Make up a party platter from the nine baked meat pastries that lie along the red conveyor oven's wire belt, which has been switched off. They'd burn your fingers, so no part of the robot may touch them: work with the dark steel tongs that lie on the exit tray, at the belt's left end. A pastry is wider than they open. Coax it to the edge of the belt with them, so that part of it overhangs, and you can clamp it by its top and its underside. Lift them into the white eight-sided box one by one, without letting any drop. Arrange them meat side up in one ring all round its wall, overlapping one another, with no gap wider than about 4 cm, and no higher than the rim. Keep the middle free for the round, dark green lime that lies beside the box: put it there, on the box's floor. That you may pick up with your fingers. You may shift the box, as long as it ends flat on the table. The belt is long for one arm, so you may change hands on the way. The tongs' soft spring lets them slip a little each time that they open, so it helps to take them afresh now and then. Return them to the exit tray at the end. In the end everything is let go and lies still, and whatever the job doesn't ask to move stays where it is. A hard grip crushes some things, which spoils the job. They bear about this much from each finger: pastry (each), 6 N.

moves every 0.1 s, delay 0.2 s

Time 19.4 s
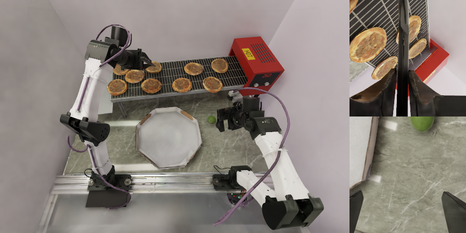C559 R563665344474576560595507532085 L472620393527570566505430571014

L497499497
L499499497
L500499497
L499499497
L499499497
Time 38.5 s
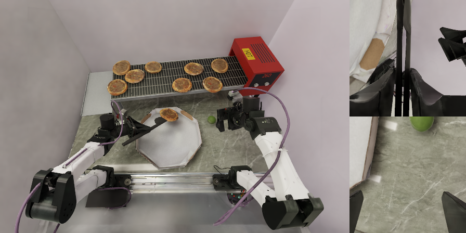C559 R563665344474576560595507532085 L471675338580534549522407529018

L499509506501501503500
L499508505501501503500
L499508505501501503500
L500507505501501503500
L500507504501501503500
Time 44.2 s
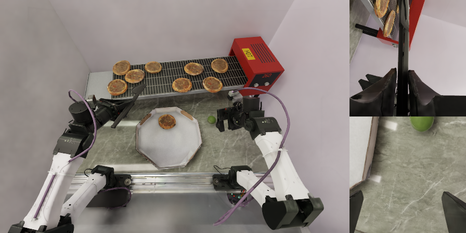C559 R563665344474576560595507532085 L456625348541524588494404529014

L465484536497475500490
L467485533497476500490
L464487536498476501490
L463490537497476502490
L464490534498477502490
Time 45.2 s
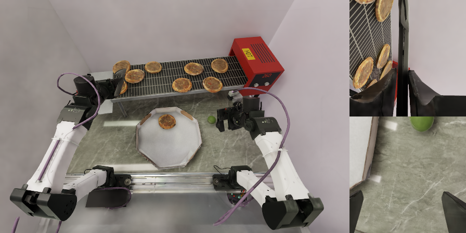C559 R563665344474576560595507532085 L441624375503536593485408536014

L470495521499483502490
L473495518499485502490
L476494515500487502490
L479493510500488502490
L480492508501489501490
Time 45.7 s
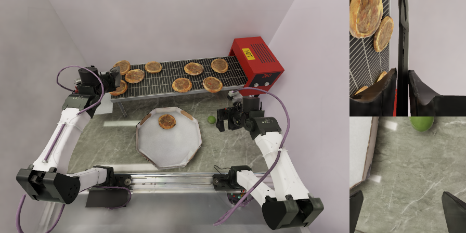C559 R563665344474576560595507532085 L435627383492540591484409538014

L480491508501489501490
L480492509501489501490
L480492510500489501490
L480493510500489501490
L482492507501490501490
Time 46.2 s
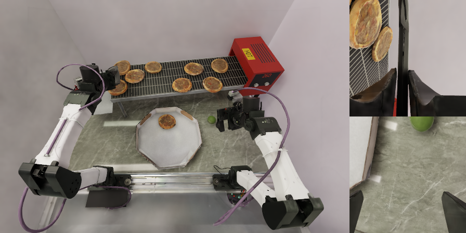C559 R563665344474576560595507532085 L433628386488541590483410539014

L483492504501491501490
L484491501501492501490
L485491501501492501490
L485491501501492501490
L485491501501492501490
L487492501501493501490
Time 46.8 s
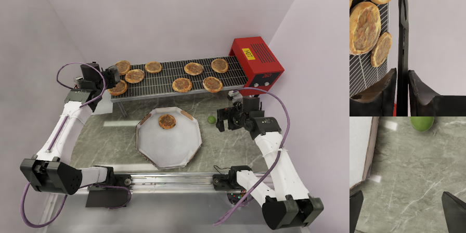C559 R563665344474576560595507532085 L432627387486542590482410539014

L490496501500495501490
L495501500
L498503500
L500503500
hold
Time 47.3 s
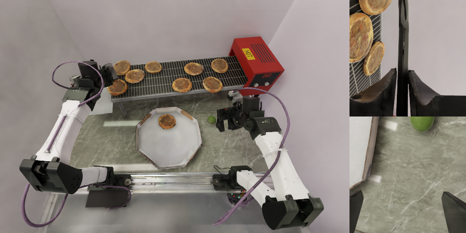C559 R563665344474576560595507532085 L428625388479541589481409537015

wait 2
L502510499498501499490
L502519499496501498490
L502530498493501497490
L502540497491501497490
L503547497489502496490
L504548497489502495490
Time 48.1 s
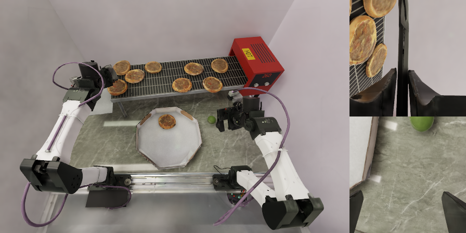C559 R563665344474576560595507532085 L428629387479543588479410539015

L504543497490502496490
L505538496491502496490
L505533495492502496490
L504531494492502496490
L505530489493502498490
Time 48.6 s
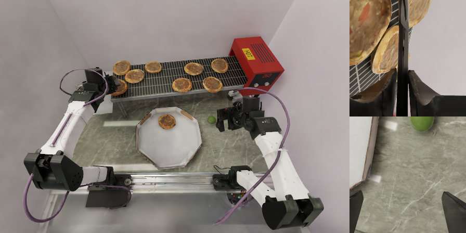C559 R563665344474576560595507532085 L428641387481552583476416548015

L507532483492502499490
L509533478491502500490
L511535473489502500490
L512536467488501501490
L516536463489502502490
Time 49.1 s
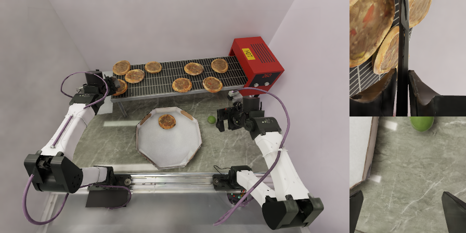C559 R563665344474576560595507532085 L428641386481550584474415545014

L519537458490502503490
L520537455490502504490
L520535458492502504490
L519532461494502504490
L516529467494502503490
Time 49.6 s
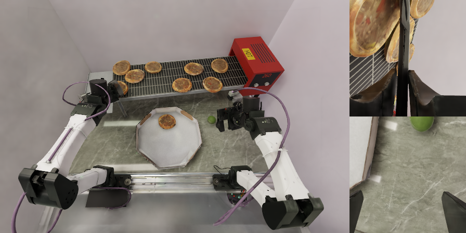C559 R563665344474576560595507532085 L434642375479546586476412541015

L514527471495502503490
L511525477494502503490
L510526479494502503490
L509525482494502503490
L508525483494502503490
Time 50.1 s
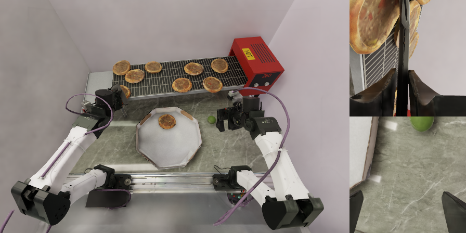C559 R563665344474576560595507532085 L438642368478543588478410538014

L507525486493503502490
L505525488493503502490
L505519491494503502490
L505513492495503501490
L503505497497503501490
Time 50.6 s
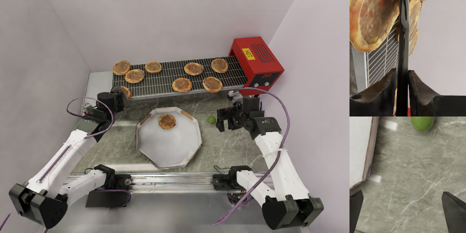C559 R563665344474576560595507532085 L439642367478542588478410537014

L501497502499503501490
L498486508501503503490
L497476513504503504490
L497464510508506506490
L499457505511510507490
L502461495511517504490
L505466487510524502490
L508474478509529501490
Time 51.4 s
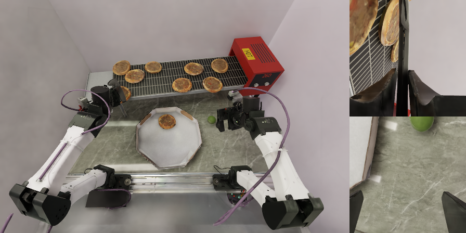C559 R563665344474576560595507532085 L435633370480536591483407533014

L515481474508533501490
L522490470506536502490
L526500468505537503490
L528510464504538503504
L529516461504538503500
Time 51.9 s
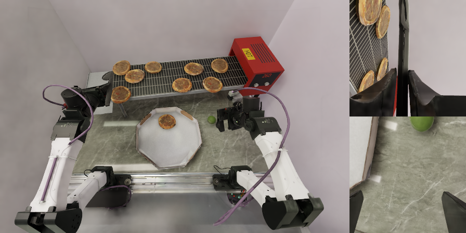C559 R563665344474576560595507532085 L432623362503526596489404526014

L529518457504539502506
L530519455505539502500
L529522452507539501508
L528526450508539500500
L526535456508535499514
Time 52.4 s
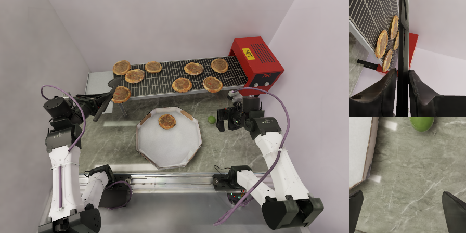C559 R563665344474576560595507532085 L435627350534522592499403523015

L524540462508531500507
L521534471507525500500
L516531479507518501507
L512528486507513501510
L510529489505510501508
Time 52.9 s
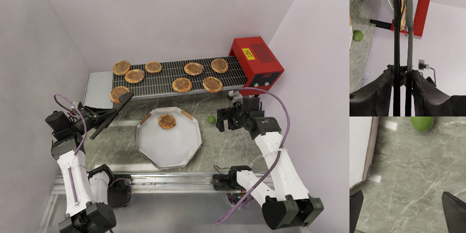C559 R563665344474576560595507532085 L440639340557517581503402518025

L506526492504507500508
L503520494505505501507
L501518495504504501505
L502515494504503500500
L503512494503504500500
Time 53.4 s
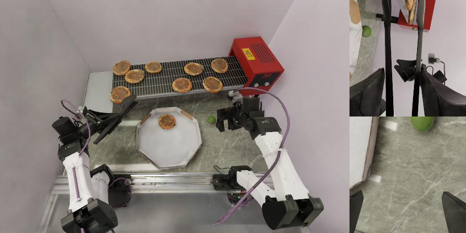C559 R563665344474576560595507532085 L440648339558516580504401517040

L503512494503504500500
L502511495502503499500
L501511495502503499500
L500513495501502499500
L502510494501503499500
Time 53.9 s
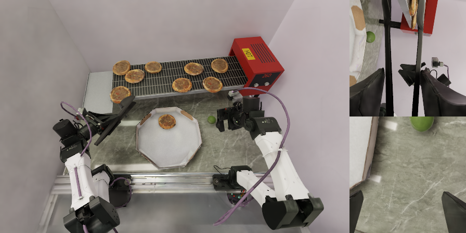C559 R563665344474576560595507532085 L438651339556515582505401515040

L504508494501504499500
L506507493501505499500
L507507493501505499500
L507507493501505499500
L507507493501505498500
L506506494501505499500
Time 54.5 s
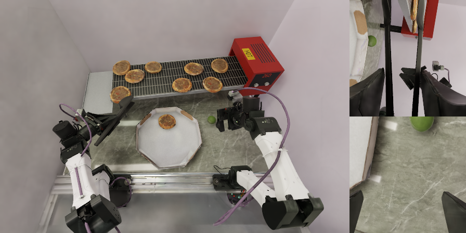C559 R563665344474576560595507532085 L437652340555515583505401514040

L504502496501504499500
L502500498
hold
hold
hold
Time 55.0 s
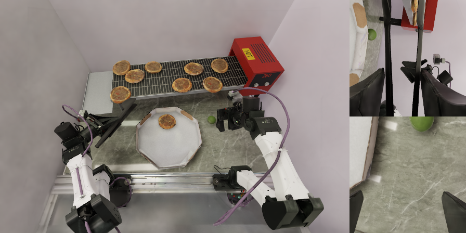C559 R563665344474576560595507532085 L439653338559513580504401513040

hold
hold
hold
hold
hold
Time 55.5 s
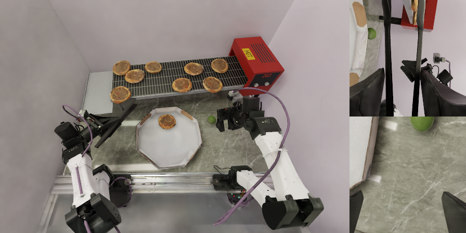C559 R563665344474576560595507532085 L439653338559513580504401513040

L494500501499497500500
L488499501499495500500
L480499502499491500500
L475498502499490500500
L476497501499491500500
L477495501500492500500
L485493501500495500500
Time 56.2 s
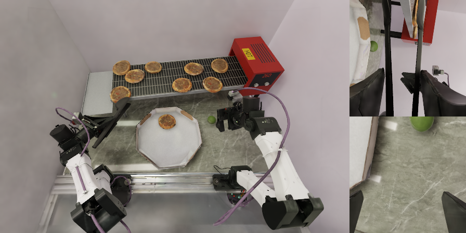C559 R563665344474576560595507532085 L430655339548514587502401515040

L490490501502497501500
L496488500
L499488500
L500486500502501501487
L501485500502502501487
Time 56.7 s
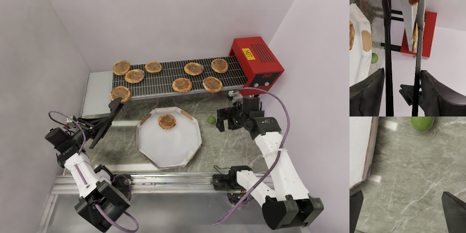C559 R563665344474576560595507532085 L425656339542515590500401516038

L501484500502502501477
L501484500502502501486
L501485500501501501490
L501487500501501500495
L501486500500501500495
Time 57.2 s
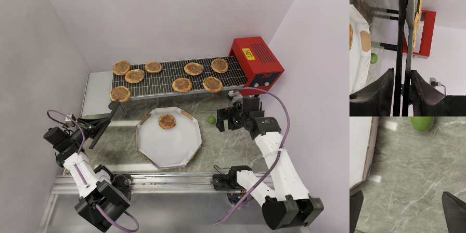C559 R563665344474576560595507532085 L425654340542514589502401515019

L501486500500501500495
L501480500500501500506
L502475499
L502471499
L502468499
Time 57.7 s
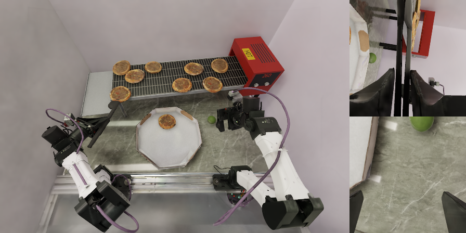C559 R563665344474576560595507532085 L425651340543515589501401516018

L502475499
L502482499
L502489499
L502490499
L501490499
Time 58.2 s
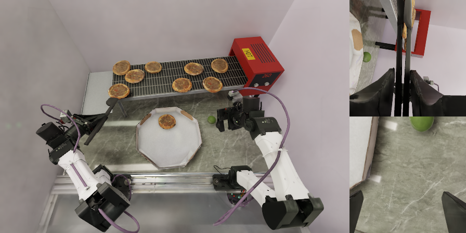C559 R563665344474576560595507532085 L425646340543515589501401516018

L501489500
L501490500
L501493500
L502497499
hold
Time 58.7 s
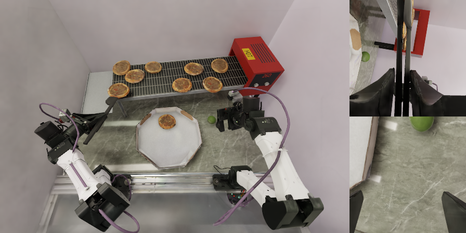C559 R563665344474576560595507532085 L425643340543514589502401515018

hold
hold
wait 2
L509497498503504501500
L517494496504508503500
L527491494507512504500
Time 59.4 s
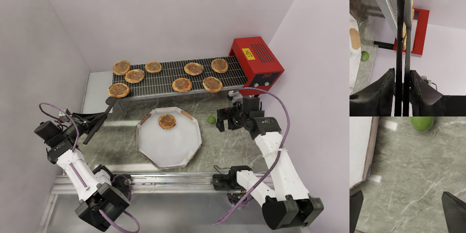C559 R563665344474576560595507532085 L425643340543515589501401515018

L536488492509516506500
L539487491510518506500
L539489491510518505500
L538494492508518504500
L536498493507517503500
